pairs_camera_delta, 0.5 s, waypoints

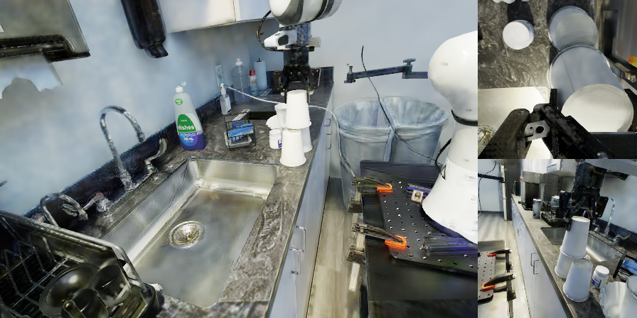R 188 -186 773, 13 88 46, 90 8 -42, 67. Camera 431, -14 -87 -48

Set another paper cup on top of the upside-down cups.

position x=-4 y=+1 z=+10 rotation rx=+1.1 ry=-0.5 rz=-0.7 grip=-1
